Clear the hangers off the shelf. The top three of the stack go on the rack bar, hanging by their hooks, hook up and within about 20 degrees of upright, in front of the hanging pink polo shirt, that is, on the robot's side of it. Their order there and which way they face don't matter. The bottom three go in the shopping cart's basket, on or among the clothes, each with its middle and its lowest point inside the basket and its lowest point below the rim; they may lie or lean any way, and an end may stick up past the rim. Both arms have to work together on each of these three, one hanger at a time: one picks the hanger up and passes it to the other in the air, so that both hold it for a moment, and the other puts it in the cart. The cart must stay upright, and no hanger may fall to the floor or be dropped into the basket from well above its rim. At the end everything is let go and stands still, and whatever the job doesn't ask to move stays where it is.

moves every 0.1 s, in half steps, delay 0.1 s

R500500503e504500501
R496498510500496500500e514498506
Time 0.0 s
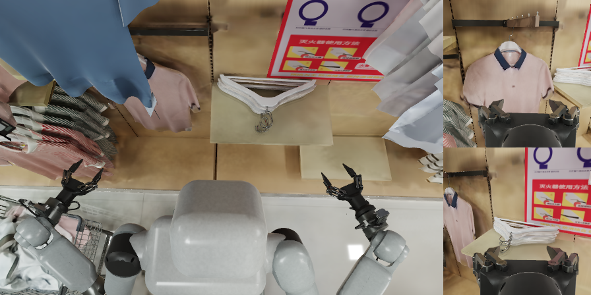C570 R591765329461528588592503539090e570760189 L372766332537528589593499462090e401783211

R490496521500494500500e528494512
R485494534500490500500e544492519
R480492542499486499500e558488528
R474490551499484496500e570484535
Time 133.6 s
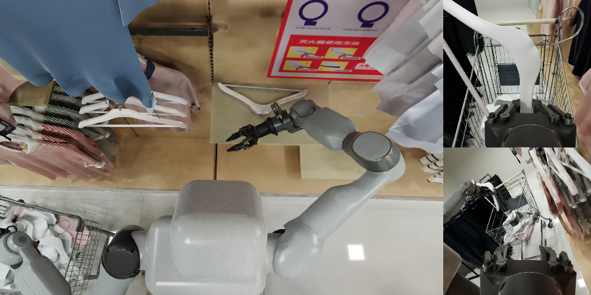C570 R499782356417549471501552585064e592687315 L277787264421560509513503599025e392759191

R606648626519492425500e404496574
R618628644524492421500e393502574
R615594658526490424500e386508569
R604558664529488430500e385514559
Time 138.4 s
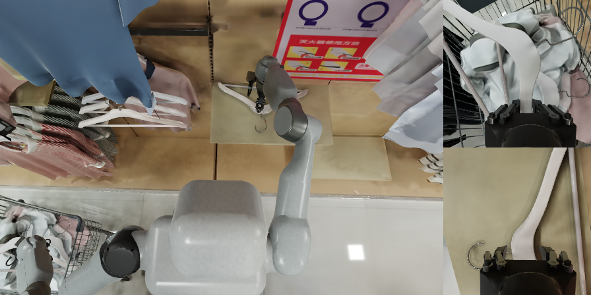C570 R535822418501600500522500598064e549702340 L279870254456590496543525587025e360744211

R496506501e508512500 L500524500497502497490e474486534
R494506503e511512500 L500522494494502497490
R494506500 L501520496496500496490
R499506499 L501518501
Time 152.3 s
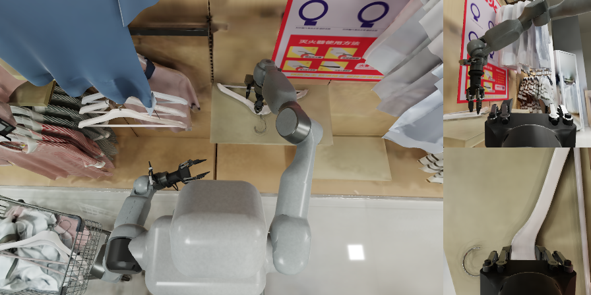C570 R533823417501600499521500598046e553703339 L477806342593474527529503404055e391790240

R499426467498504507490
R492420449494508511490
R485418436493512515490
R483418425490514518490
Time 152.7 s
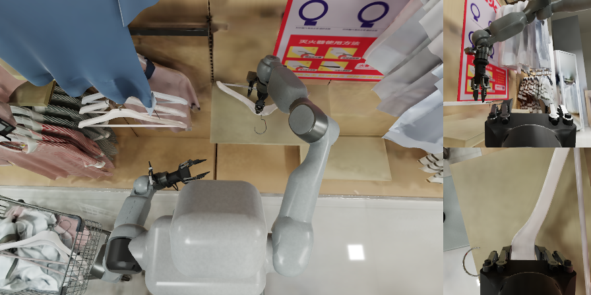C570 R531809407494600495526506596046e562690334 L477806342593474527529503404055e391790240

R481418418490514521490
R480418413488514522490
R480418413488514522490e545424443
R480418413488514522490e533422440
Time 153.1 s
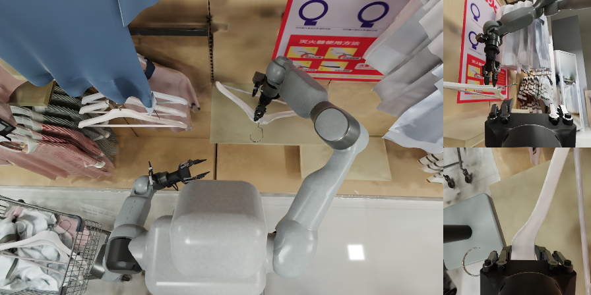C570 R525793389477596487534520592046e574678324 L477806342593474527529503404055e391790240

R490420415490514518490
R486422416490514518490
R480424416490514521490e538446430
R474438428490510524490e523452441
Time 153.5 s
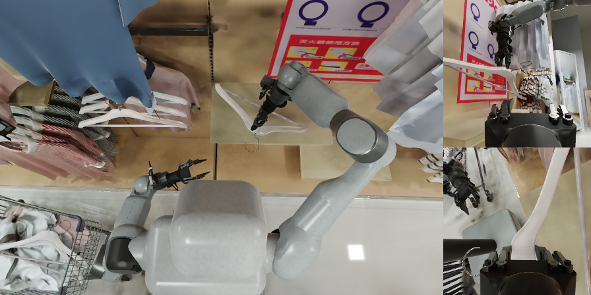C570 R520778371462591482538533586046e582667312 L477806342593474527529503404055e391790240

R480456442493508521490
R482472459496506515490
R469482466498502524490e510488479
R454486464498500533490e511496486
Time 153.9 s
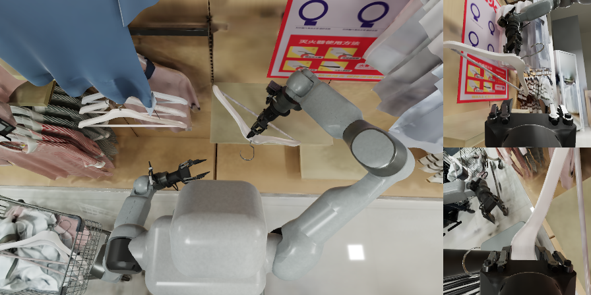C570 R513770362447582481535542584046e587664304 L477806342593474527529503404055e391790240

R454500461495498532490
R444500465498496538490
R440504464497496540490
R438504465497496540490
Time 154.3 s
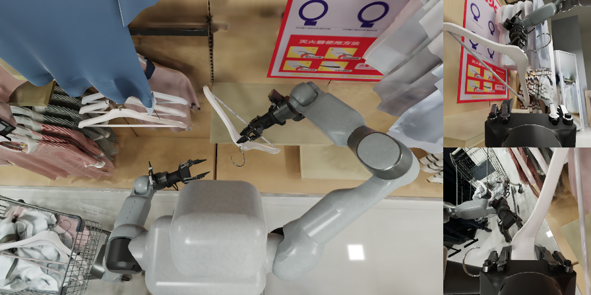C570 R503770355429567479521549584046e592669304 L477806342593474527529503404055e391790240

R438504465497496540490
R442504467495496538490
R465504478495498524490
R471504481497500520490
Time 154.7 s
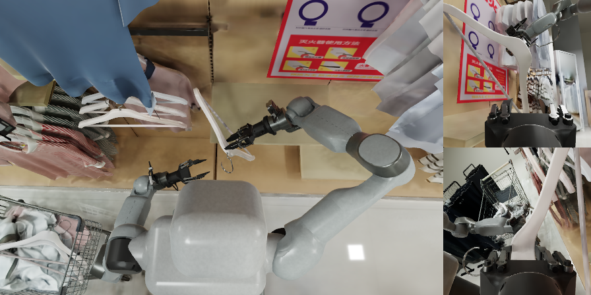C570 R492771349416548475506554584046e596679307 L477806342593474527529503404055e391790240

R466498483500498523490
R469504480497498520490
R478502486497498517490
R480500488497498514490
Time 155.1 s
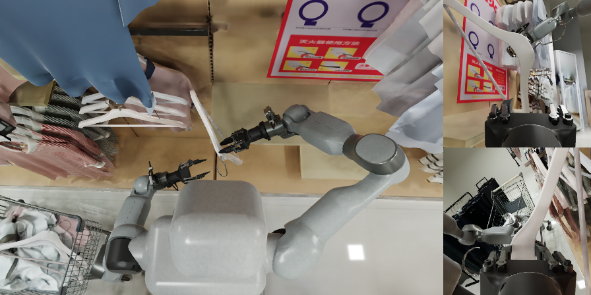C570 R486771346410536474497554584046e597684309 L477806342593474527529503404055e391790240

R485500493498500510490
R486500494500500508490
R487498496500500508490
R489500494498500510490
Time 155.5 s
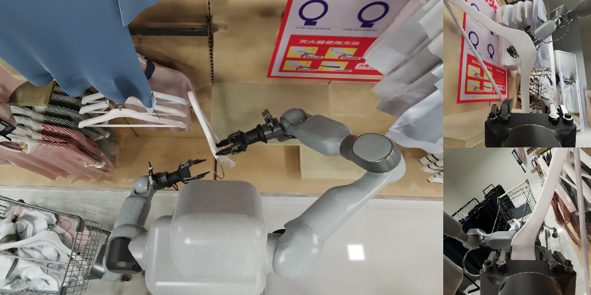C570 R483771345409531473494554584046e597688311 L477806342593474527529503404055e391790240

R489500494500500508490
R490500496498500507490
R492498497
R496500499
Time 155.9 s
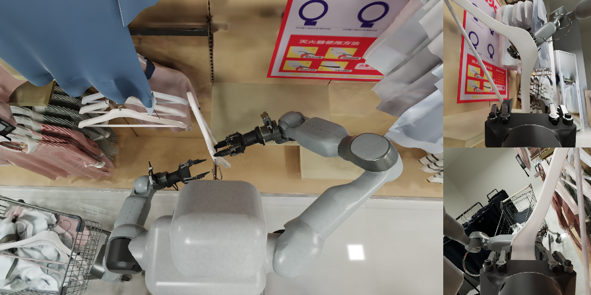C570 R481771344407526473491555583046e597690312 L477806342593474527529503404055e391790240

hold
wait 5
L521482505
L541466510500504500500
L556452512503506497500
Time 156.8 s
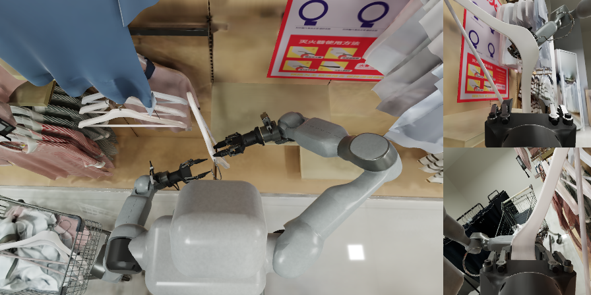C570 R481771344407526473491555583046e596690312 L481803343593475527528502404055e393791241

L558452516
L539470509
L518484502
L508494503
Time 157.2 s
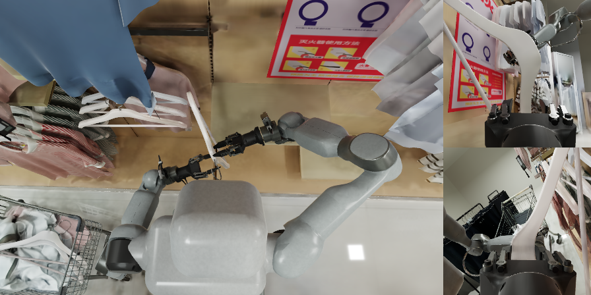C570 R481771344407526473491554583046e596690312 L489797345593474525527504404055e395793244

L510494502
L508494503
L508494503
L510494504
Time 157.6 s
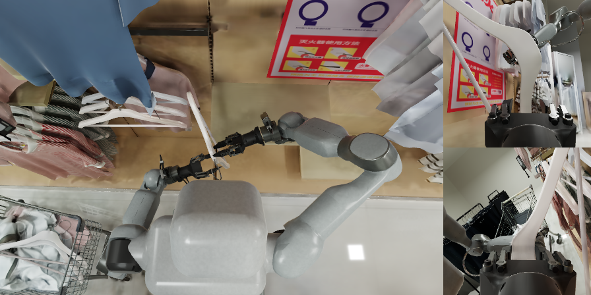C570 R481771344407526473491555583046e596690312 L491797345593474525527503404055e396793244

L511494503
L507494502
L507494502
L508494503
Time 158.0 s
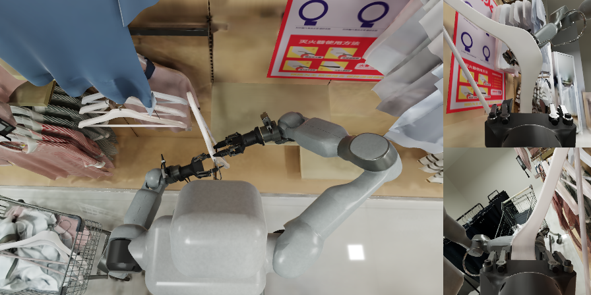C570 R481771344407526473491555583046e596690312 L492796346593474525527503404055e397793244

L510494502
L506496500
hold
L501498501500502500460
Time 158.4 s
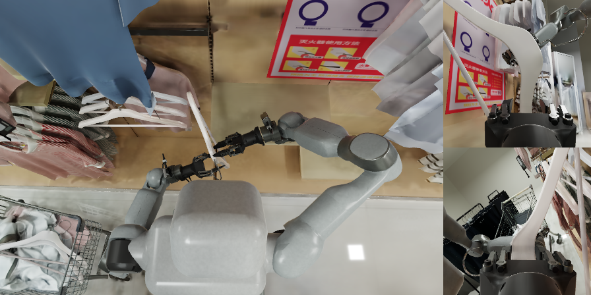C570 R481771344407526473491555583046e596690312 L493796346593473525527503404055e397794245

L501498501500502500460
L499500501500500500460
L500502500499500501475
L500502500499500501476
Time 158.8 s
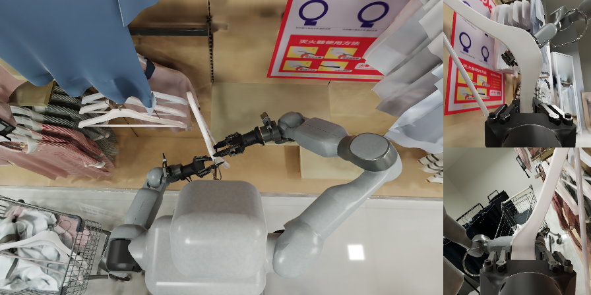C570 R481771344407526473491554583046e596690312 L493795346593473525526504404025e397794245

L500502500500500500476
L500502500500500500476
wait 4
R500500500501500501520
R500500500501500501520
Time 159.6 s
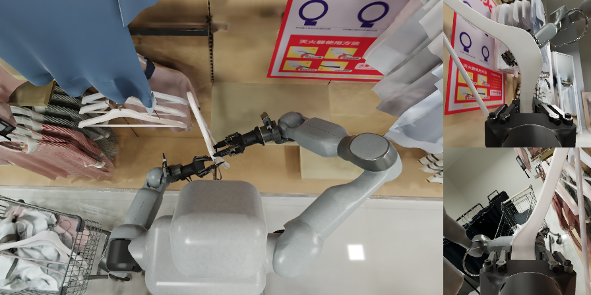C570 R481771344407526473491554584047e596690312 L493795346593474525526504404025e397794245

R500500500500500500517
R500500500500500500506 L500496500
L500496500
hold
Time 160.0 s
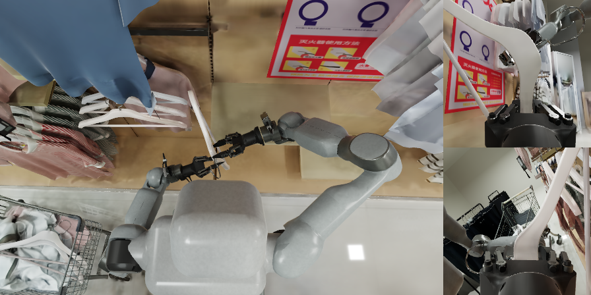C570 R481771344407525473491554584064e597690312 L493796346593474525526503404025e397794245

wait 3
R515490504
R531478509
R546468519
R555464522
R559462523
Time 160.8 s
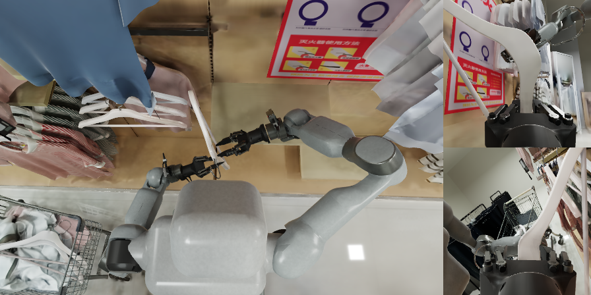C570 R488765345407525472489554583064e600689308 L493795346593474524526504404025e397794245

R559460523
R549466522
R542472520
R525486512
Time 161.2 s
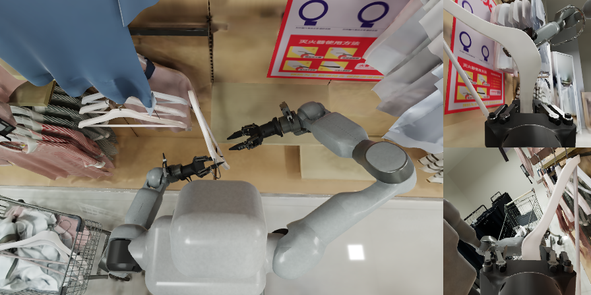C570 R498758348407525472490554583064e603687303 L493795346593474524526504404025e397794245

R510496507e509506492
R504500501e506508494
hold
hold
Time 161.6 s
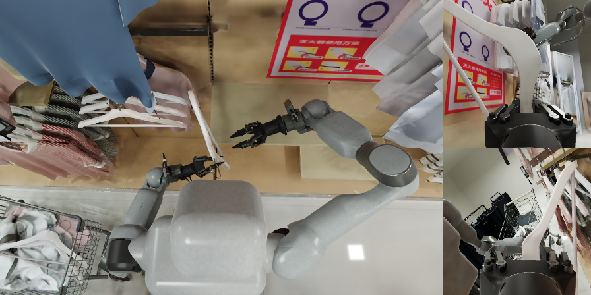C570 R499757349407525473490554584064e604687302 L493795346593474524526504404025e396793243

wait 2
L480484488496490501490
L459470478490480504490
L445456461487474504490
L438442457486470505490
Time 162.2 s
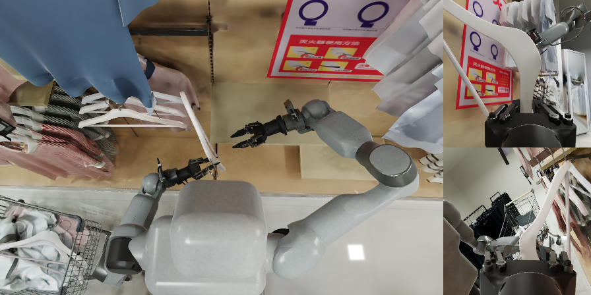C570 R500757349407525473490554584064e604687302 L486791343589478539539497408025e393787231

L436440451486470505490
L434436452486470505490
L434438452483468505490
L436436454486468505490
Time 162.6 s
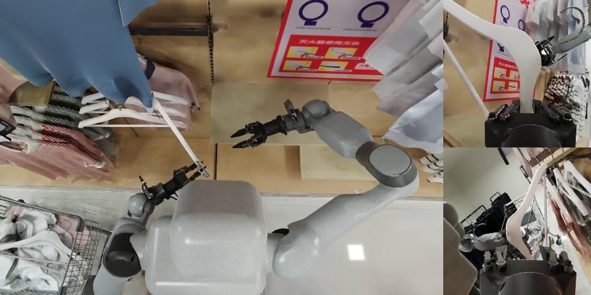C570 R500757349407525473490554584064e604687302 L469779334576489564563488423025e389769203

L436438454486468505490
L434440455486468505490
L444448460486472505490
L454454467487476504490
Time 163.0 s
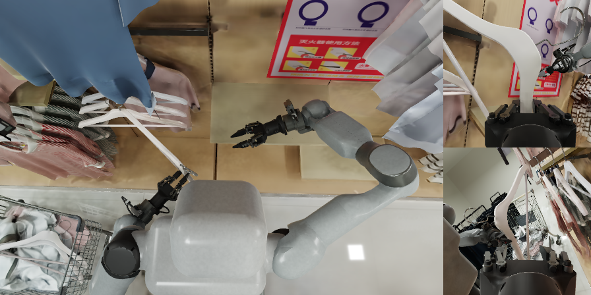C570 R500757349407525473490554584064e604687302 L457770327562499579577483439025e393751186

L476472481494488503490
L496490493
hold
hold
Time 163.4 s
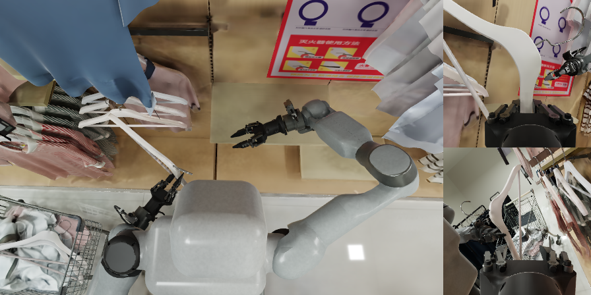C570 R500757349407525473490554584064e604687302 L454766324557501582581483444025e397742179

hold
L490504504499498501490e500500500
L463516519496490501490e499502501
L425534537489476503490e499506504
L382554551483466505490e499510504
L344564555482458507490e496514507
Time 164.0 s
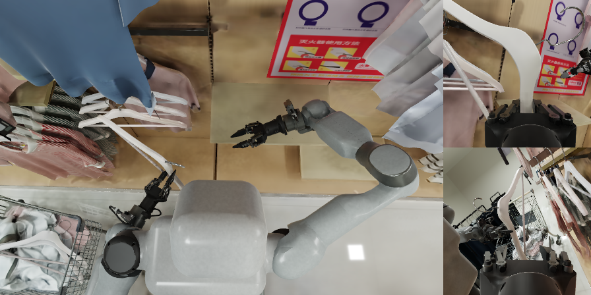C570 R500757349407525473490554584064e604687302 L440772331544509589589480458025e397743180

L303570553479448510490e496518510
L269572541476440510490e496518510
L239564522476434510490e494522511
L219554495474430508490e494522514
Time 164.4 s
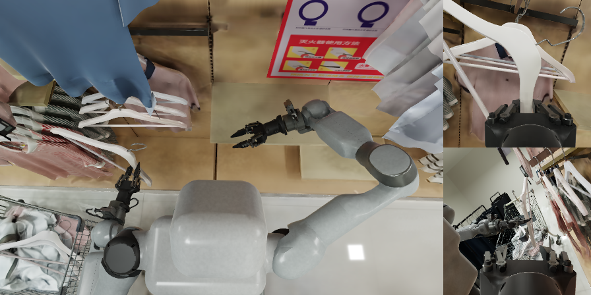C570 R500757349407525473490554584064e604687302 L393787340502527596598482503025e396746182

L208540464474426508490e494522514
L208526430476424507490e493524515
L223510399477424505490e493524515
L246498374480426503490e493522515
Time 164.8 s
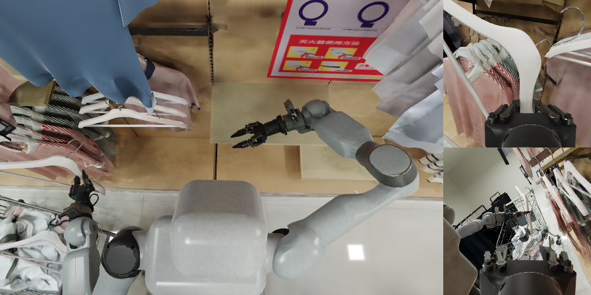C570 R500757349407525473490554584064e604687302 L333794326451543576581491558025e394751185

L277486354482430498490e493522515
L310482342483434497490e496522515
L344474342487440496490e496520515
L379476350489448491490e494518514
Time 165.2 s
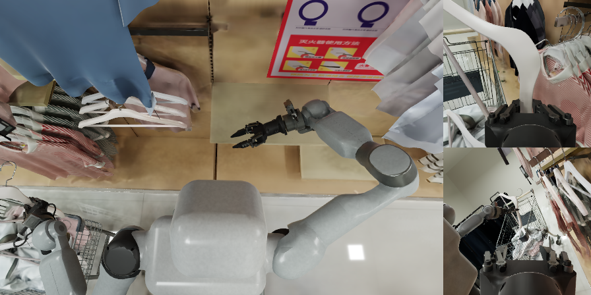C570 R500757349407525473490554584064e604687302 L293792294424553538544498590025e393755188

L407476362490454493490e494516514
L431478380493462493490e496514513
L453484403496472493490e497512508
L467486429497480494490e498508507
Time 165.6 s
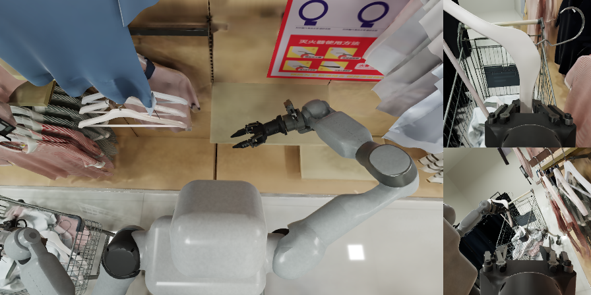C570 R500757349407525473490554584064e604687302 L278787267421560512516502599025e392758190

L482494459499488496490e497506506
L492496486e499502501
hold
hold
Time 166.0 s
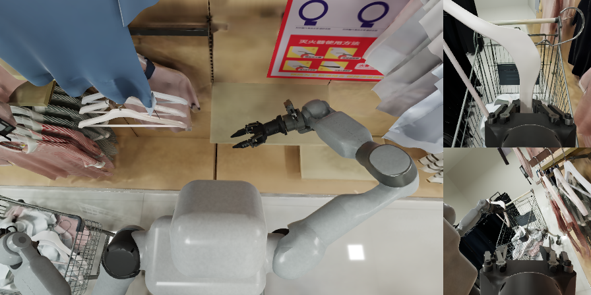C570 R500757349407525473490554584064e604687302 L276787264421561509513502599025e392758191

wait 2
L497520503497502497490e496498501
L493572513494506489490e482492507
L493640518488514479490e466486511
L497692506479516470490e453478518
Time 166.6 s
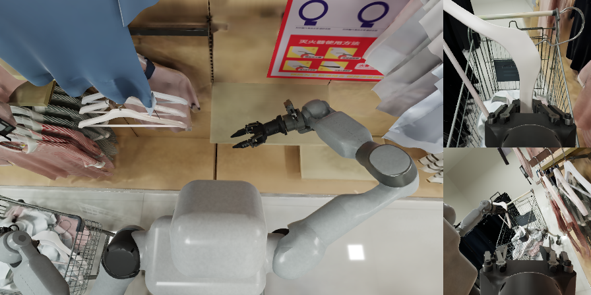C570 R500757349407525473490554584064e604687302 L275800267426566511519505598025e387757192

L506718480474516467490e446474522
L512714452469516468490e446474525
L517688425469512471490e453474523
L512640421475510480490e463478519
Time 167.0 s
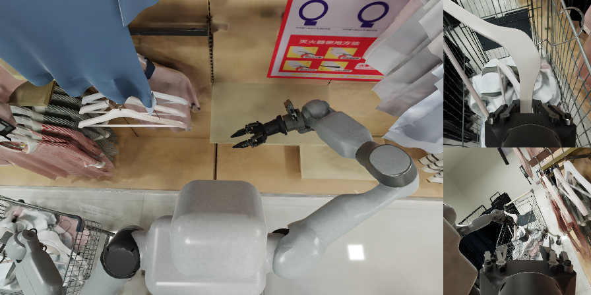C570 R500757349407525473490554584064e604687302 L278845260445584504535518592025e378752196

L506582438483506488490e477486511
L503534466490500496490e491494506
L500506492
hold
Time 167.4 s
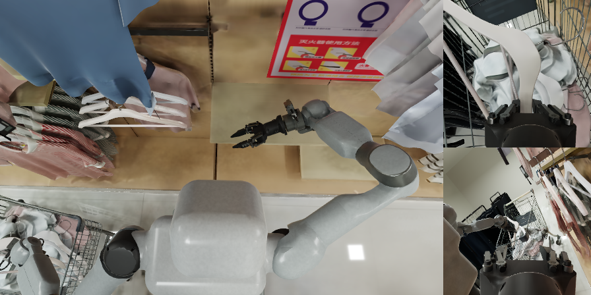C570 R500757349407525473490554584064e604687302 L278852254448585500536522590025e374750198

hold
hold
L501514501500502497490
L503526500499504496490
L501530496496502496490e466472517
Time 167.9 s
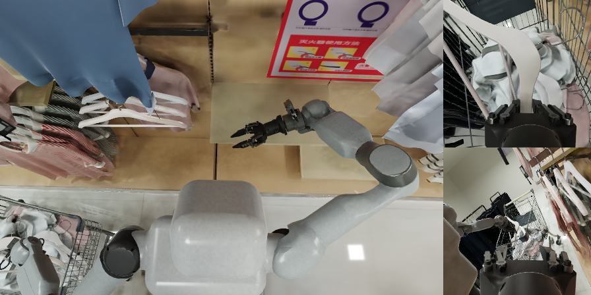C570 R500757349407525473490554584064e604687302 L278854254449586500538522590025e372749200

L503532497494502494490e459464521
L500530492493504496490
L502526490494502497490
L502524493496502496490e471476519
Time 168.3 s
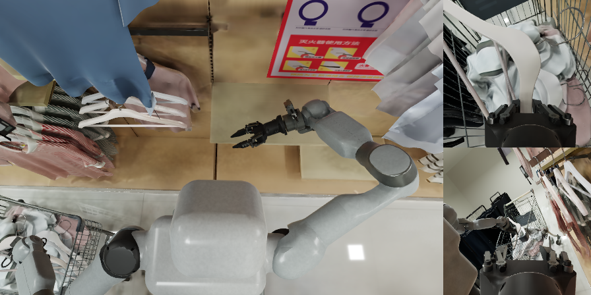C570 R500757349407525473490554584064e604687302 L279860254452588498540524589025e366745204

L500526500e463468528
L499528490494504497490
L503532486492502494490
L500530494493502496490
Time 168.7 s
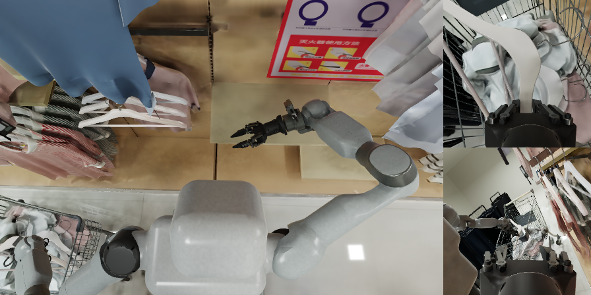C570 R500757349407525473490554584064e604687302 L279865254455589497542524587025e361742208

L500526500497502497490e474484531
L503526494497502497490e471478531
L500522489494504497490
L503522489496502496490
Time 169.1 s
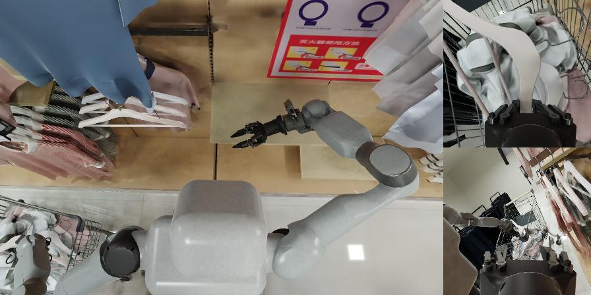C570 R500757349407525473490554584064e604687302 L280870254457590496545525586025e357741214

L500510497
L499510499e484488521
L500514497497500497490e483488525
L499514493494502497490
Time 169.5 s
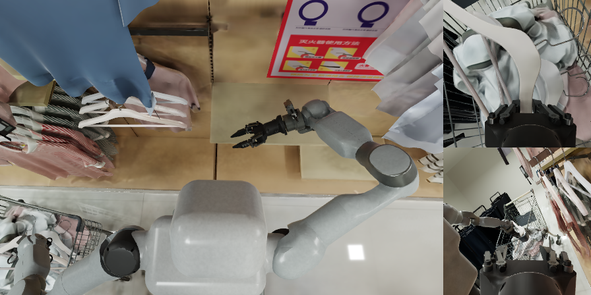C570 R500757349407525473490554584064e604687302 L279873255458591495545525585025e356741217

L500514494
L500512497499502499490
L500510497e490494518
L500510497e487490521
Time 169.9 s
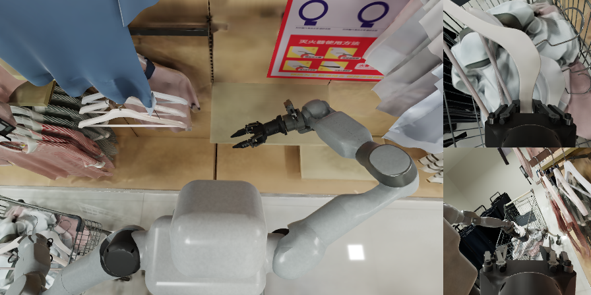C570 R500757349407525473490554584064e604687302 L280876254459591495546525585025e354741220

L499510496496502499490
L502512493
L500510500
L500510500499502499490
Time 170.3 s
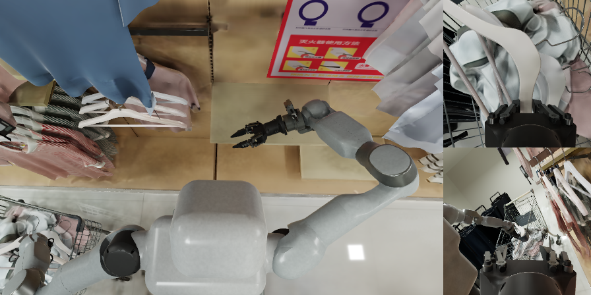C570 R500757349407525473490554584064e604687302 L280877254460591494547526584025e353741222

L501510499e493498515
L501510496499500499490e491496517
L499510496
L499510496499500499490
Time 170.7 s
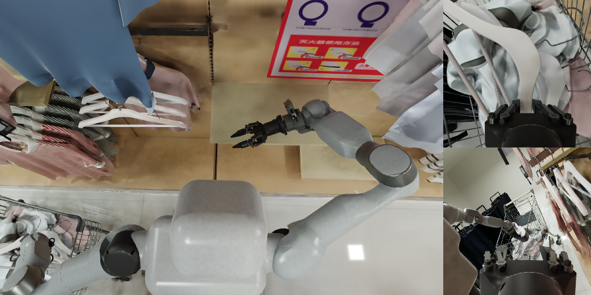C570 R500757349407525473490554584064e604687302 L280880254461592493548526584025e352741225

L499506499
hold
hold
L501500496
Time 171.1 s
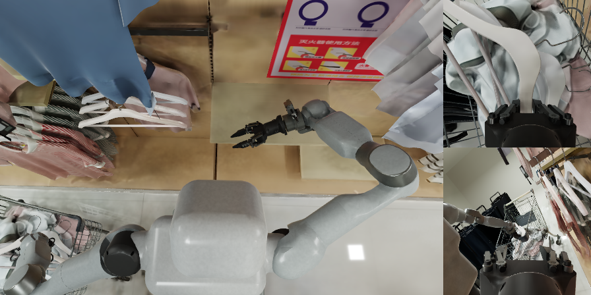C570 R500757349407525473490554584064e604687302 L280880254461592493548527584025e352742225

L501500496
hold
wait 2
L500504500
L500508500
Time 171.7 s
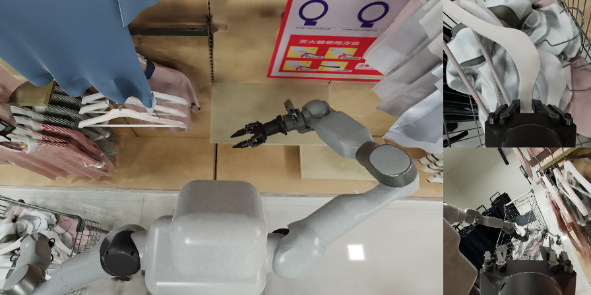C570 R500757349407525473490554584064e604687302 L280880254461592493548527584025e352742225

L500510500
L500510500
L500510500e496500513
L499508499e494500514
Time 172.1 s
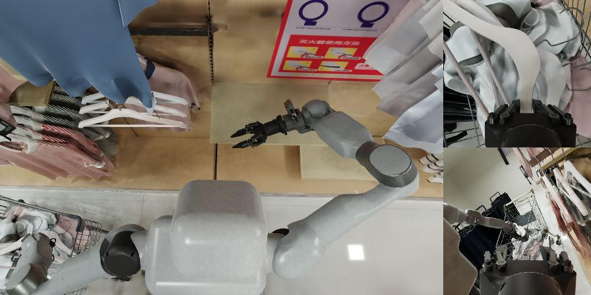C570 R500757349407525473490554584064e604687302 L281883254462592493548526584025e353744226

L496506499
L496504501
L499506501
L497508500
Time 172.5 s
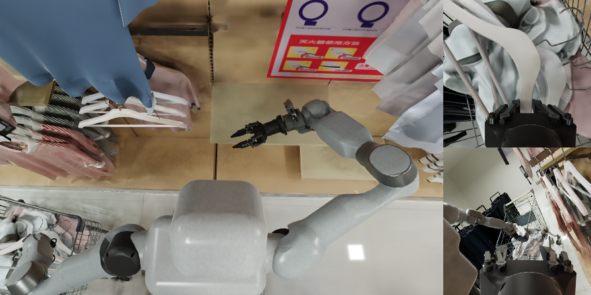C570 R500757349407525473490554584064e604687302 L280884254462592493548527584025e353745228

L497510500
L497510500
L500506500e494498511
L500506500e494496511
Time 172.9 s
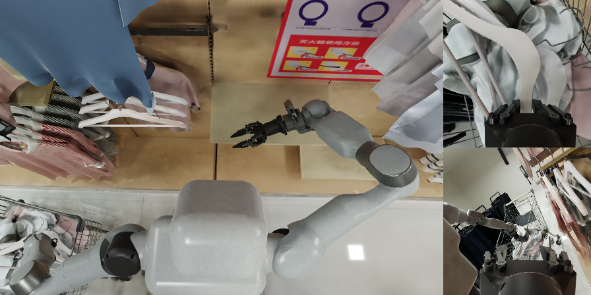C570 R500757349407525473490554584064e604687302 L281886254462592493548526584025e353746228

L496506501
L496508501
L497508500
L500500500
